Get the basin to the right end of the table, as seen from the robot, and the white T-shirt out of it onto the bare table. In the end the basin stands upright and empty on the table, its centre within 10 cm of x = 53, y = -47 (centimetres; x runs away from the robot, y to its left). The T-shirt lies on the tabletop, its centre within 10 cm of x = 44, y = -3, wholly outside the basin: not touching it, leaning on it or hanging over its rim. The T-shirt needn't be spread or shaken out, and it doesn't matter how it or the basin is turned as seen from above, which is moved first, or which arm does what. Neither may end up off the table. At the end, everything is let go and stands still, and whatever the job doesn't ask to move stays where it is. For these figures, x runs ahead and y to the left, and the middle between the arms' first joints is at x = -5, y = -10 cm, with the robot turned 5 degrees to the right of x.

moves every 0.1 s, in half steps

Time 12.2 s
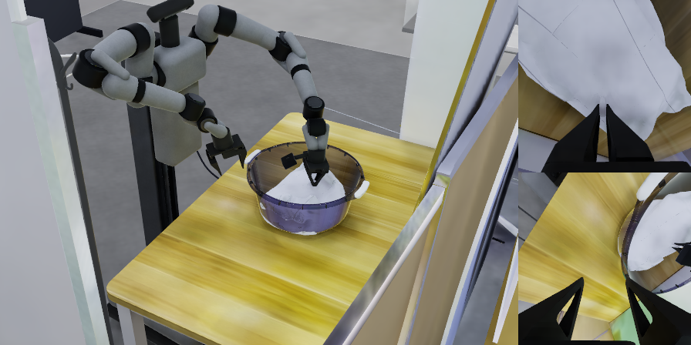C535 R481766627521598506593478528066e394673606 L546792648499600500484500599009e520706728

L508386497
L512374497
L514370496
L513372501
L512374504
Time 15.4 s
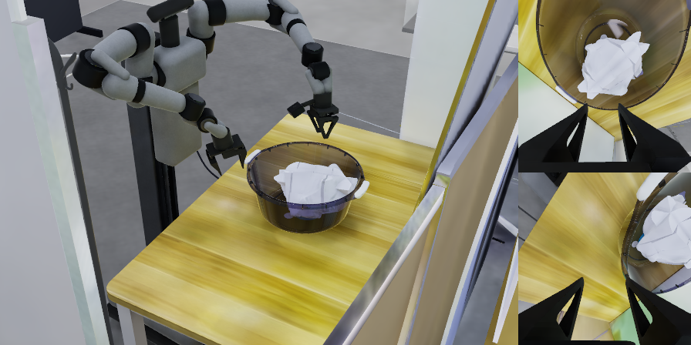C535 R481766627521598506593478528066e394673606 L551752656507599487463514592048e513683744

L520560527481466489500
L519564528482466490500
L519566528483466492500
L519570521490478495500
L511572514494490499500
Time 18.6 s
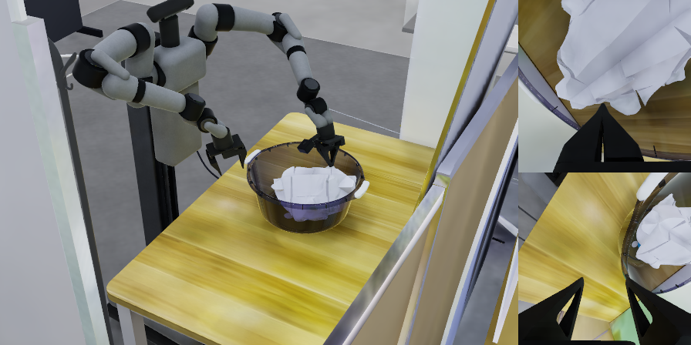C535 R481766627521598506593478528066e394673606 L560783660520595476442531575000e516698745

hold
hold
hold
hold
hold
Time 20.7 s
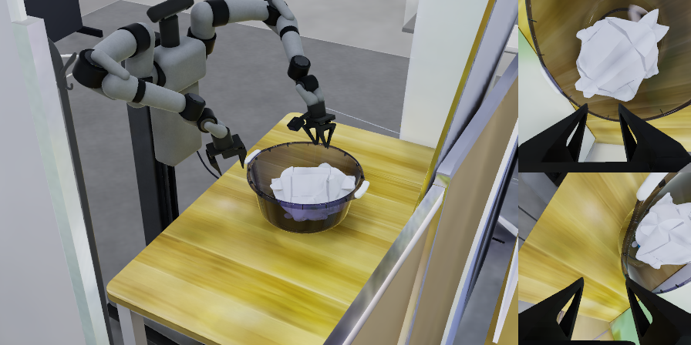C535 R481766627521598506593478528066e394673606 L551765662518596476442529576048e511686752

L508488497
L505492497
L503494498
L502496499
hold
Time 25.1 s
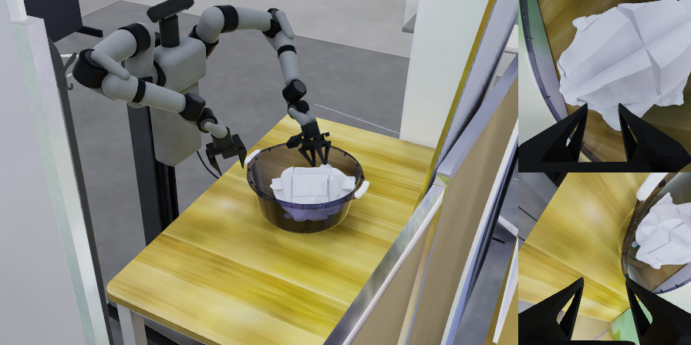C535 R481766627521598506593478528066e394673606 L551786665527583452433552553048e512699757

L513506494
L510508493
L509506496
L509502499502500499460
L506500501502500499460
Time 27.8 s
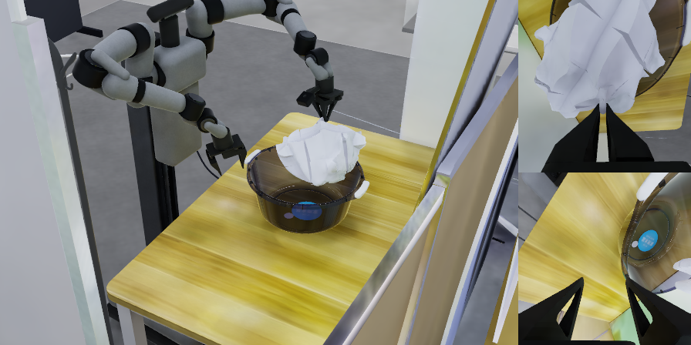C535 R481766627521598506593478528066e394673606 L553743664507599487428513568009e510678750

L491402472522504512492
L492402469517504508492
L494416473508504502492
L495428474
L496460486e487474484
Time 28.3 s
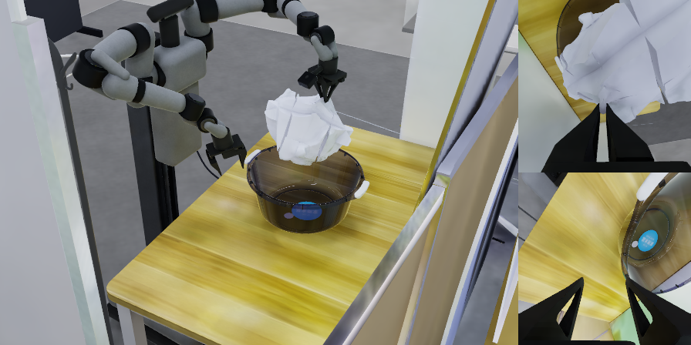C535 R481766627521598506593478528066e394673606 L551722658500600500428499570009e510671739

L501482494e488480493
L499496498
L498500497
L498500497
L498500497
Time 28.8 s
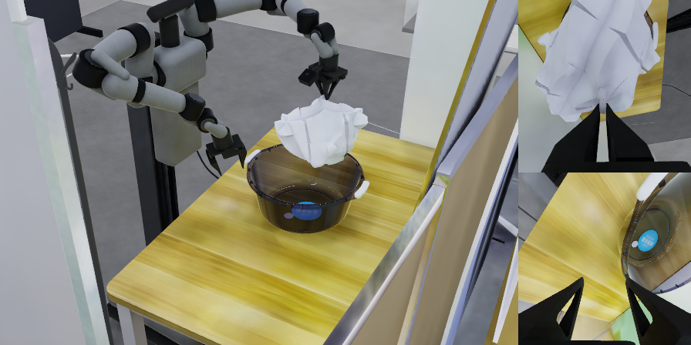C535 R481766627521598506593478528066e394673606 L551720658500600500429500570009e508669738

hold
hold
hold
hold
hold
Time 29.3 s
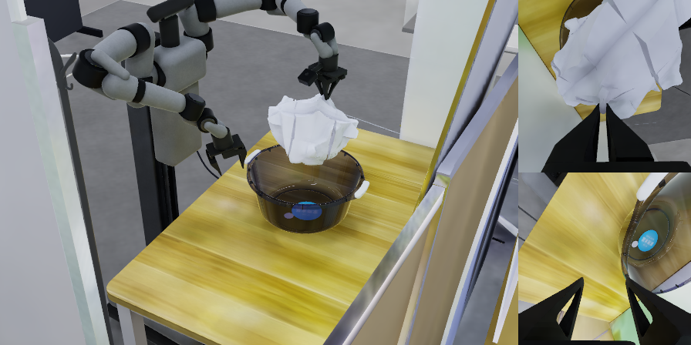C535 R481766627521598506593478528066e394673606 L551720658500600500429500570009e508669738

hold
hold
hold
hold
hold
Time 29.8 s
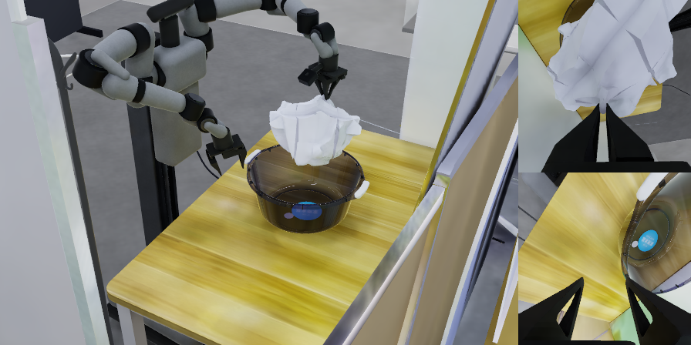C535 R481766627521598506593478528066e394673606 L551720658500600500429500570009e508669738

hold
hold
hold
hold
hold
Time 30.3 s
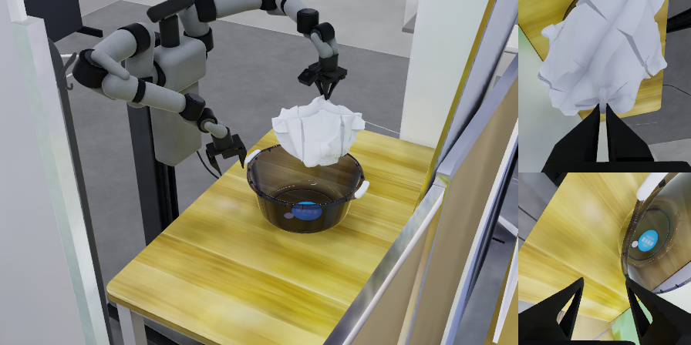C535 R481766627521598506593478528066e394673606 L551720658500600500429500570009e508669738

hold
hold
hold
hold
hold
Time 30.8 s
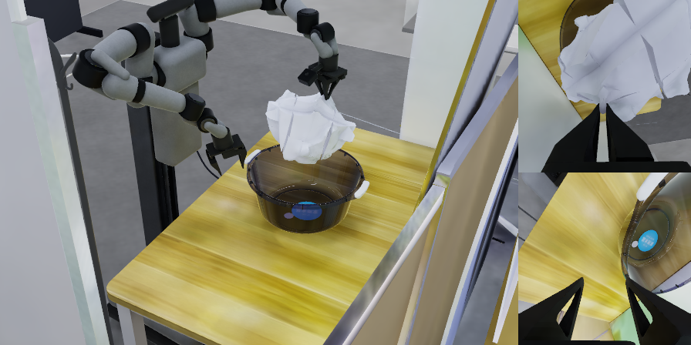C535 R481766627521598506593478528066e394673606 L551720658500600500429500570009e508669738

hold
hold
hold
hold
hold
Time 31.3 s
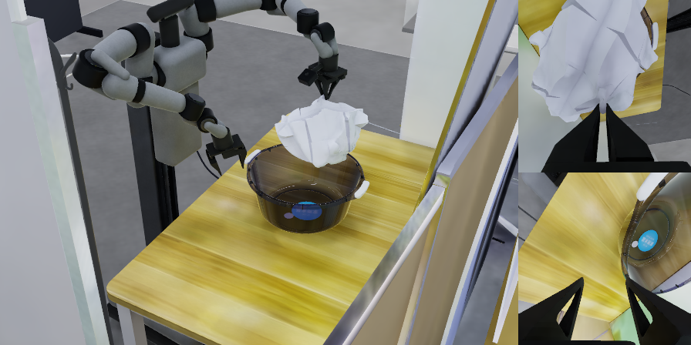C535 R481766627521598506593478528066e394673606 L551720658500600500429500570009e508669738

hold
hold
hold
hold
hold
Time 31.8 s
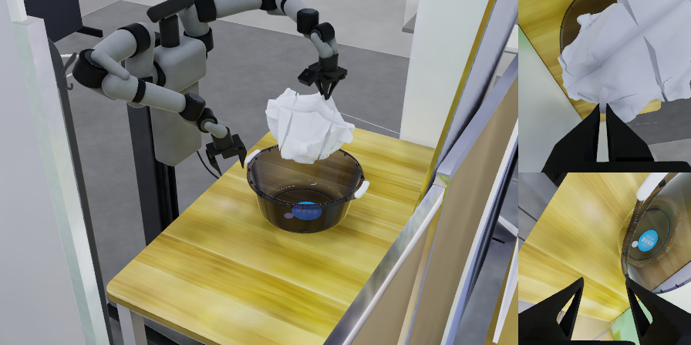C535 R481766627521598506593478528066e394673606 L551720658500600500429500570009e508669738

hold
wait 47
R522508512
R546516523
R556532531
R553544530
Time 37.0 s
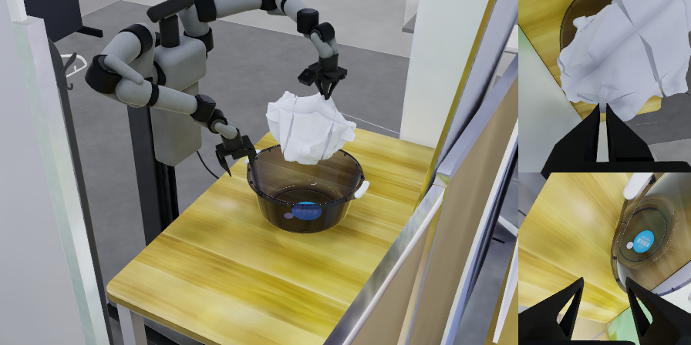C535 R489770630521598505594479528066e404677603 L551720658500600500429500570009e508669738

R547548529
R539556523
R526568514
R516568506
R508560509
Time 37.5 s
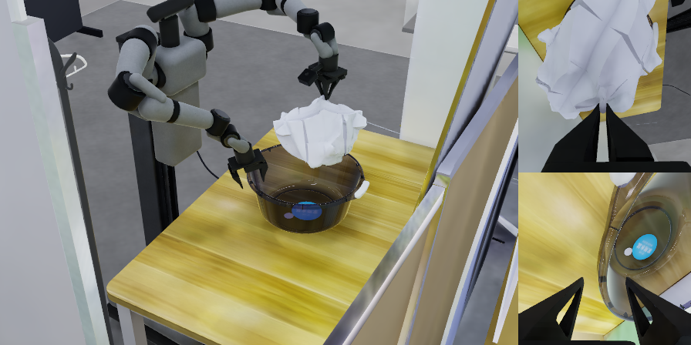C535 R496784633521598506594478528066e417686599 L551720658500600500429500570009e508669738

R508554509
R504534507
R499516503501500502460
R500504500500502500460
R500502500500500500460
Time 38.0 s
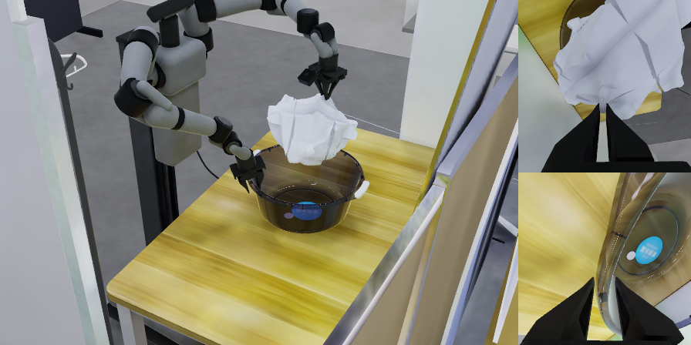C535 R497789634520598506594479528025e420690599 L551720658500600500429500570009e508669738

R501502502500500500468
R501502502500500500483
R500502500500500500486
R498502501500500500486
R500502500500500500486
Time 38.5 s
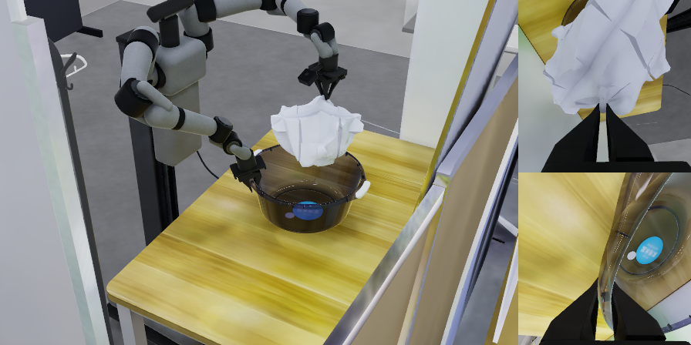C535 R497789634521598506594478528015e421690599 L551720658500600500429500570009e508669738

R500482500
R500462500
R499448498
R503442491
R512456492
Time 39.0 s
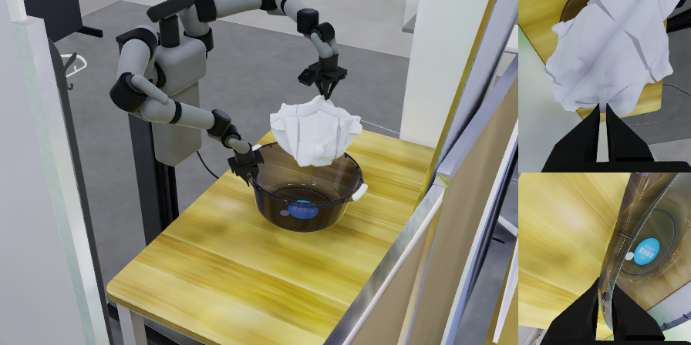C535 R495783634518598506594481527014e418686599 L551720658500600500429500570009e508669738

R517470496498500494490
R512482500
R512484500
R512484500
R512486497
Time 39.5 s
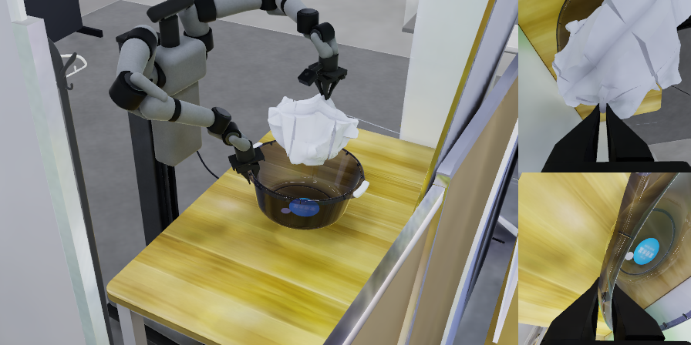C535 R496782634518598506594481528014e417685600 L551720658500600500429500570009e508669738

R511488498
R508492497
R504496499
R503496501
hold
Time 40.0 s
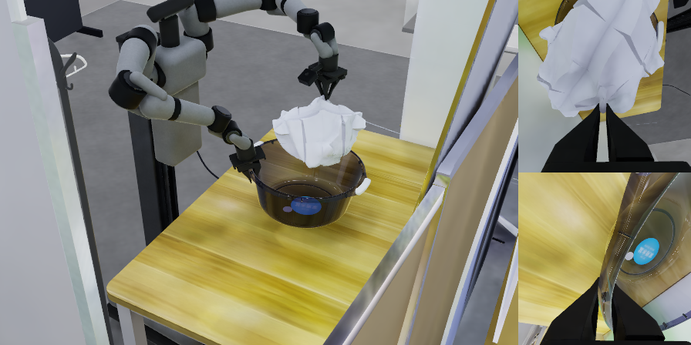C535 R497780634520598506594480528014e417685600 L551720658500600500429500570009e508669738

hold
hold
R494500473500506500490
R487500447500510500490
R480502425500514500490
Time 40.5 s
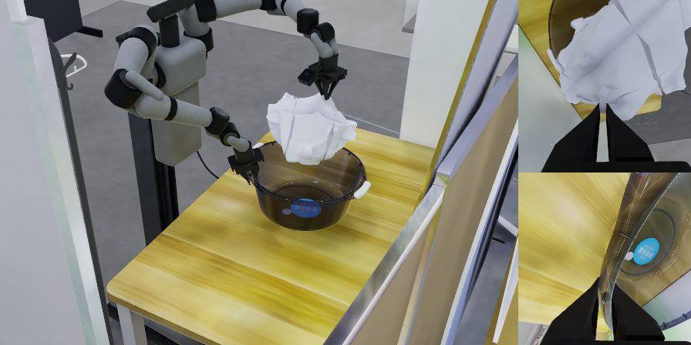C535 R496780631520598506594479525014e415684600 L551720658500600500429500570009e508669738

R479502420500516500490 Le487482494
R479500423500516500490 Le485478491
R486502457500510500490 L501494497
R484504458501510502490 L498492494
R483504449503510501490
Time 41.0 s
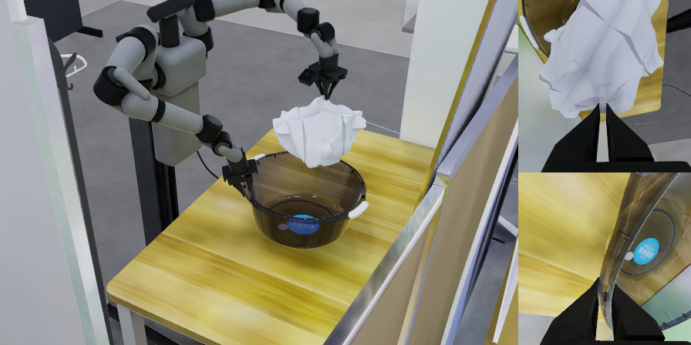C535 R492780614521598503597478514014e407682600 L551720658500600500429500570009e506666737

R477504429501514502490
R481504445498512501490 Le485480491
R482504454501510502490 Le482478490
R481504453503510501490
R479504435503514501490 L501494497
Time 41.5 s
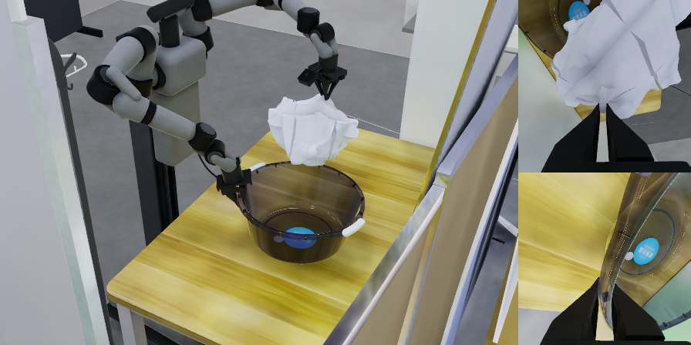C535 R488780600522598501598478504014e403682600 L551720658500600500429500570009e505664736

R481504445499512503490
R483504452501510502490
R483506452503510501490 Le487484492
R479504435503514501490 Le485484491
R480504447499512503490
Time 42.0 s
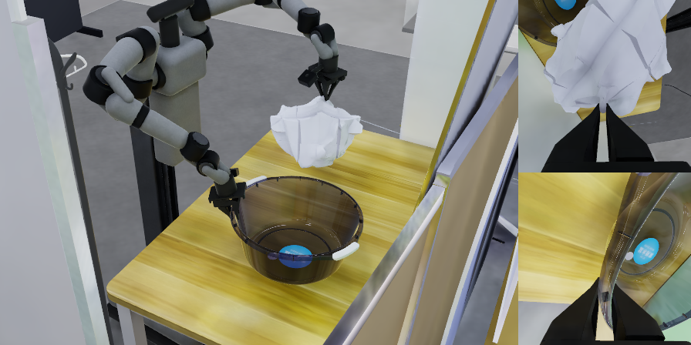C535 R484780584521598498597478493014e400682600 L551721658500600501429500570009e503663735

R480504451501510502490 L504514499
R480506451503510501490 L509536506
R479506435501514502490 L512552511
R481504453499512503490 L507542510
R482504457501510502490 L513550516
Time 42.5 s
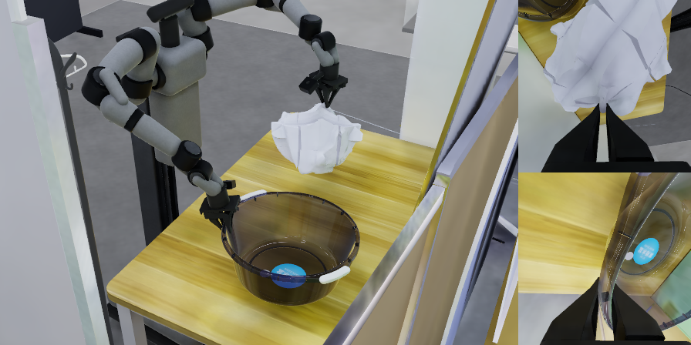C535 R481780571521598494596478484014e399683600 L552727658500600500429500571009e505664735

R482506454504510502490 L518564517
R479506435503514501490 L520580520
R481506453501510502490 L512566518
R487522473502504503490 L510560515
R491536482504502502490 L514564510
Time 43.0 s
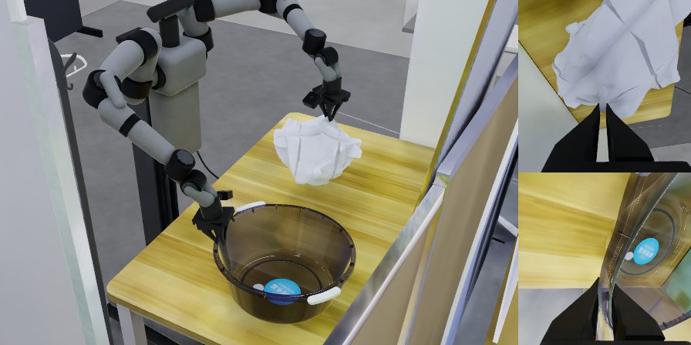C535 R477781559521598494594478475014e400685599 L556741659501600499429502571009e508670735

R491546475503504501490 L513580513
R494532483 L506566517
R499526496 L506560513
R505522504 L509564506
R505528508 L507580507
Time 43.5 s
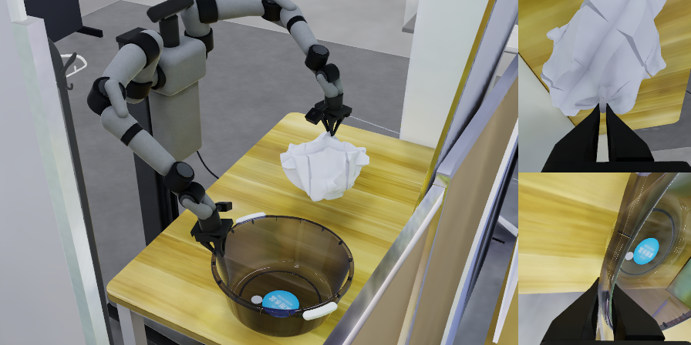C535 R477787555522597494594477473014e403689597 L558756661501600499429502570009e511676734

R499524506 L500566512
R494518506 L499564510
R493516507503498505490 L503566505
R491514508503498505490 L502582506
R491514508503498505490 L497564509
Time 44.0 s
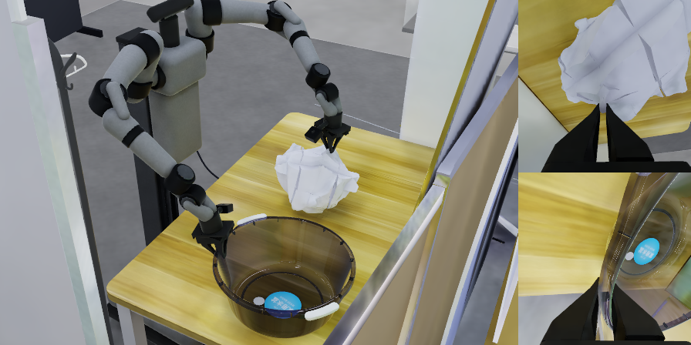C535 R477788555523597493593477473014e404690597 L558772661500600499429501570009e515683731

R493512507 L498558511
R493510507 L503560508
R493510507 L503566505
R494508506 L497566507
R496506505501500502540 L497540507503502501540
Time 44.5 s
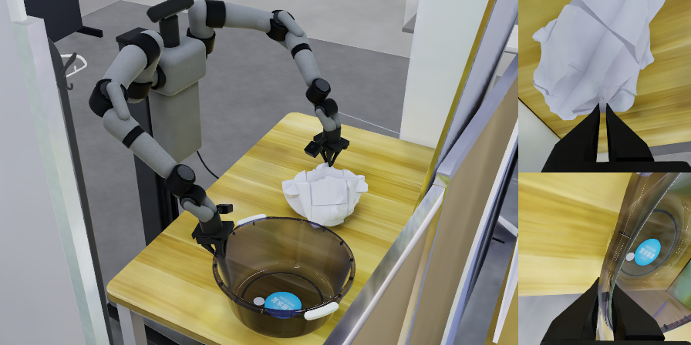C535 R477789555521597494594478474017e404690597 L558784661500600499429501570012e517690729

R498504504501500502540 L498520508503502501540
R497502499500500500540 L501510509503500501540
R499498498500500500527 L501508509503500501521
R499498498498500501513 L500506507503500501508
R499498498498500501505 L498506508
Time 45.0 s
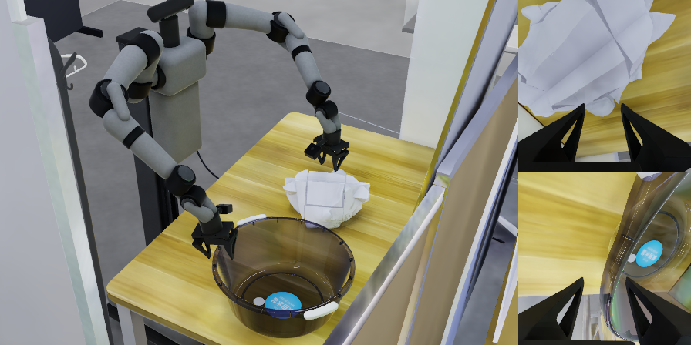C535 R477790556521598495594479474066e404690597 L559785661500600499429500570057e517691729

L497506507
R499498496 L499502503
R501498497
R496472498 L496474505
R491448501 L494446509
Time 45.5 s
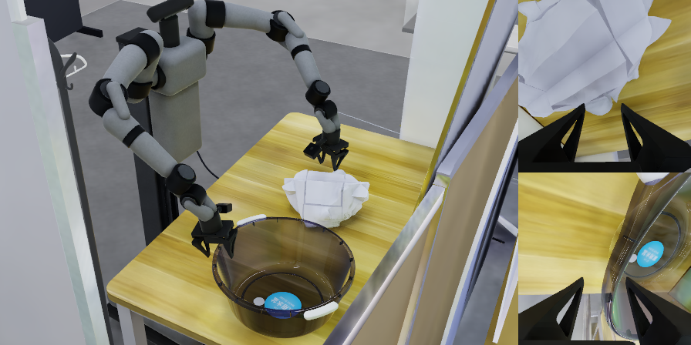C535 R476789557519598495595480474066e404690597 L558785662500600501429500570057e517690729

R486412500 L494408513
R476396499 L497390521
R478404500e448458522 L499400524
R483422499 L499418520
R487462502 L499458513
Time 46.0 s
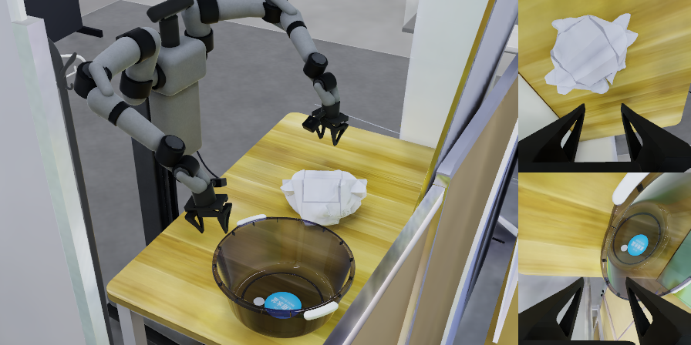C535 R473767556520598493594479475066e394679602 L557762665501600500429501571057e511677736

R491492504 L499486506
R499502506
R499502506
R499502506
R499502506
hold
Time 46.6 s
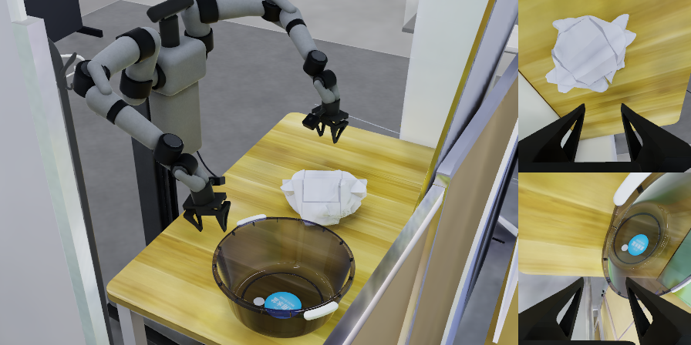C535 R472766557520598493594479474066e393679602 L556761666501600500429500571057e511676736

hold
hold
hold
hold
hold
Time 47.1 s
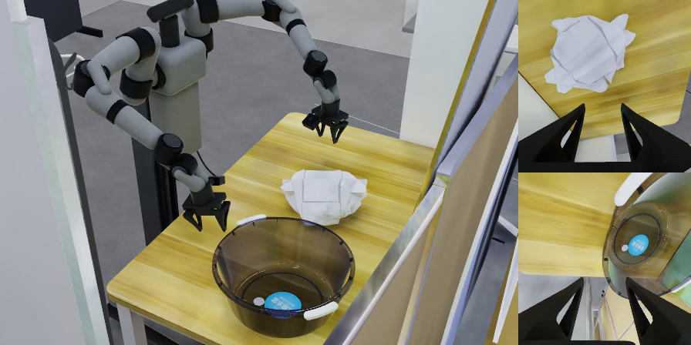C535 R472766557520598494594479474066e393679602 L556761666500600501429500571057e511676736

hold
hold
hold
hold
hold
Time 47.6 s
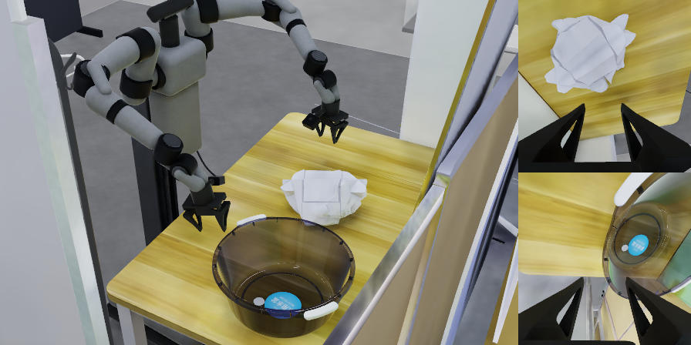C535 R472766557520598494594479474066e393679602 L556761666500600501429500571057e511676736

hold
hold
hold
hold
hold
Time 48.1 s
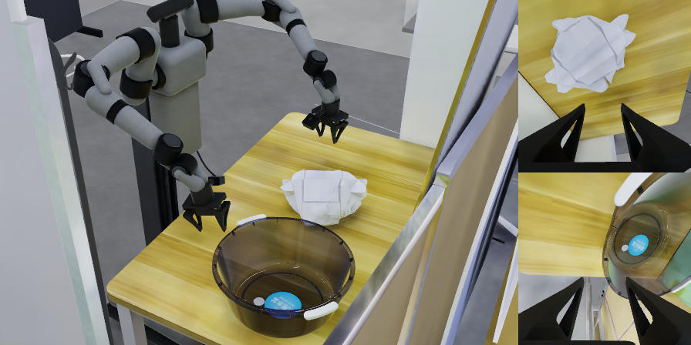C535 R472766557520598494594479474066e393679602 L556761666500600500429500571057e511676736

done
